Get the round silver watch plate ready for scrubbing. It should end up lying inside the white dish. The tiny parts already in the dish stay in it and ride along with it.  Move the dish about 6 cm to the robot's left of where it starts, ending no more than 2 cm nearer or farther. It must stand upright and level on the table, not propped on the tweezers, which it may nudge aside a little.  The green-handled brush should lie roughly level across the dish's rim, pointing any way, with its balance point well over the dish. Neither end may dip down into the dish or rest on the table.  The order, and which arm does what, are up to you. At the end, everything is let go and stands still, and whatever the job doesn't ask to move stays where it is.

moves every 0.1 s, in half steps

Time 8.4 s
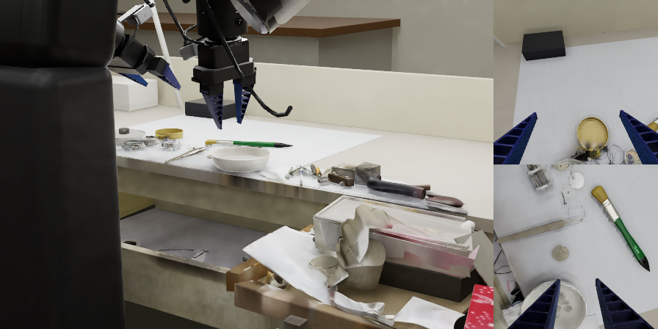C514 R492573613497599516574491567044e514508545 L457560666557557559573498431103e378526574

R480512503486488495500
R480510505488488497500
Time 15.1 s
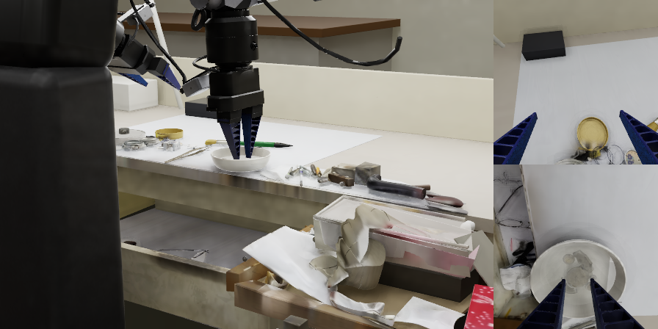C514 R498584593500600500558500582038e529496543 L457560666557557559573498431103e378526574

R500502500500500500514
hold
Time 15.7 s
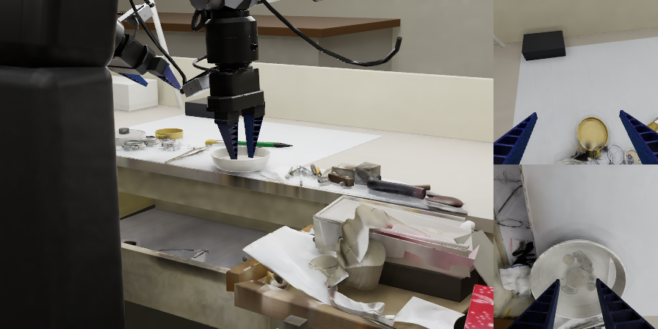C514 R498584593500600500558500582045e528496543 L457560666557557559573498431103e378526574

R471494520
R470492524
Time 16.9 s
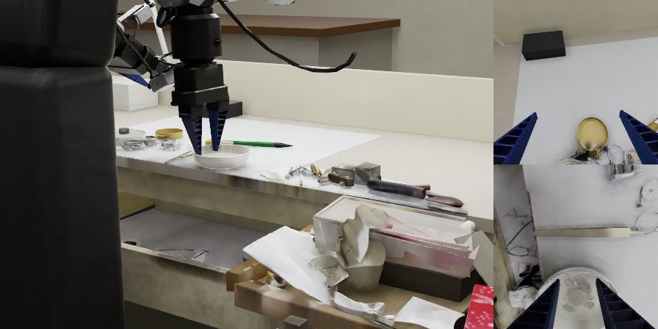C514 R482583604499600500558501582045e516497555 L457560666557557559573498431103e378526574

R493498509
R492498507
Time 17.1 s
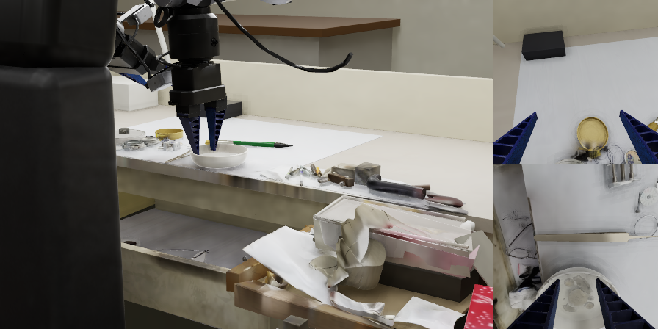C514 R481583605499600500558501582045e515497556 L457560666557557559573498431103e378526574

R491498509
R489498511
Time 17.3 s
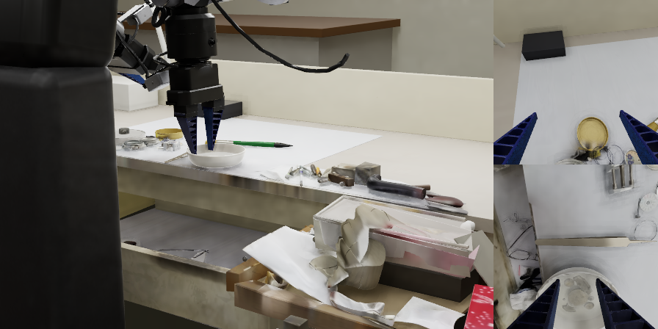C514 R480583605499600500558501582045e514497557 L457560666557557559573498431103e378526574

R491498511
R491498509
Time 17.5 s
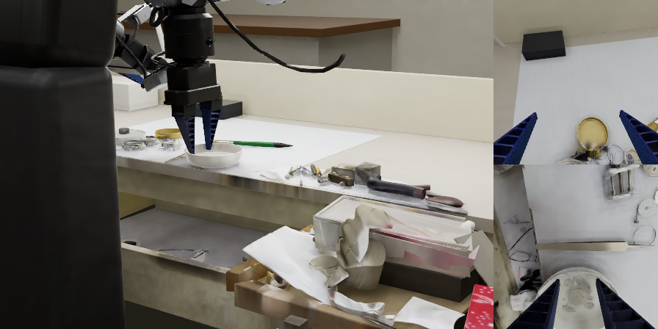C514 R479583606499600500558501582045e513497558 L457560666557557559573498431103e378526574

R494498506
hold
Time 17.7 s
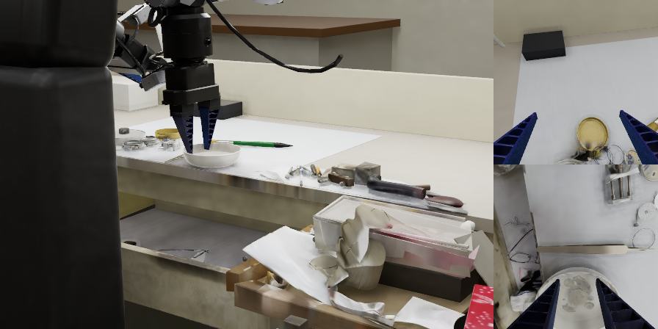C514 R478583607499600500558501582045e512497558 L457560666557557559573498431103e378526574

hold
hold
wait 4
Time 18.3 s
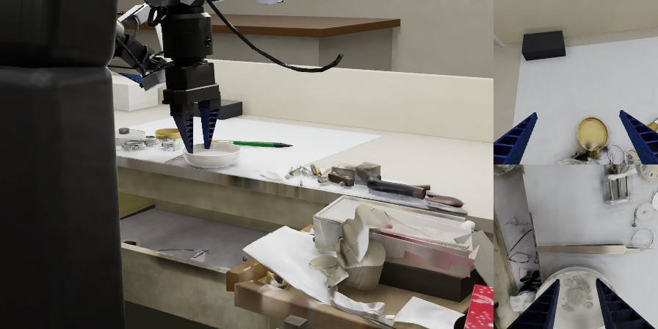C514 R478583607500600500558500582045e512497558 L457560666557557559573498431103e378526574

R506480498500494500486
R510462497502490498486
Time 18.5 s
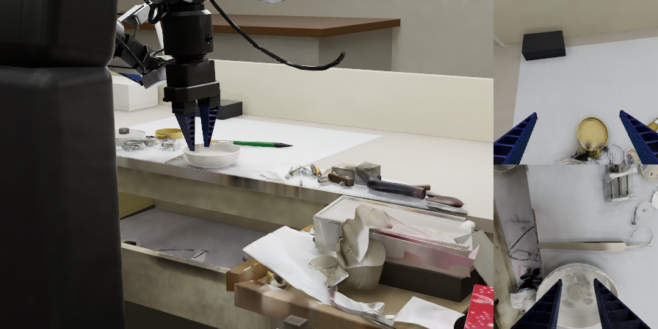C514 R479581606500600500556500583036e513496558 L457560666557557559573498431103e378526574

R524464524506482498492
R535476545506476498500
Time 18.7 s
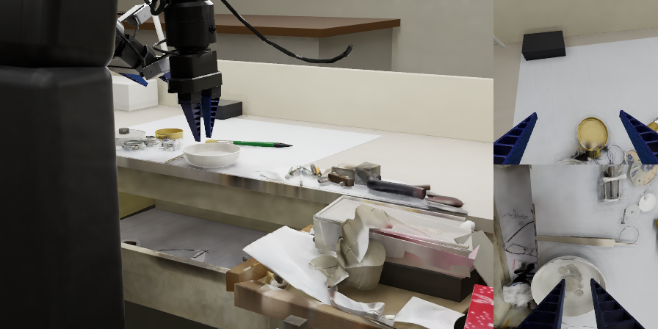C514 R481578609501600502549498587032e515494559 L457560666557557559573498431103e378526574

R535486540504486498500
R535494542504488500500
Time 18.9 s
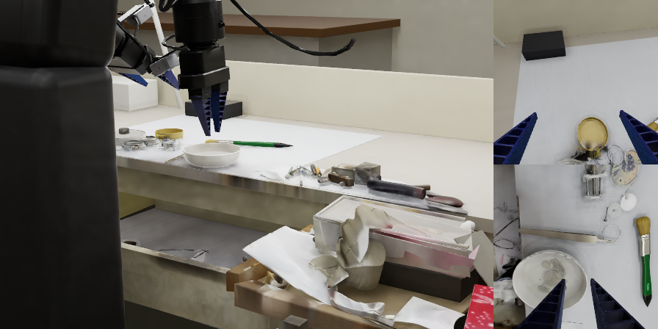C514 R485577614501600503544497590032e515492560 L457560666557557559573498431103e378526574

R540500551504482500500
R544498557506484498500
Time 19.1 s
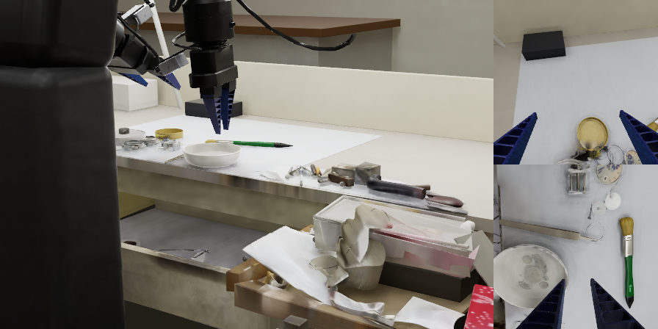C514 R489577619501600505537495593032e515491562 L457560666557557559573498431103e378526574

R540500555506482498500
R542502557506480498500
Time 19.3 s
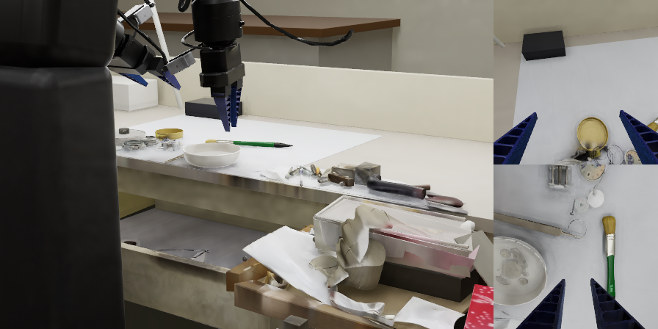C514 R493577625502600507530492595032e514489563 L457560666557557559573498431103e378526574

R540502551504484498500
R533508544502490498500
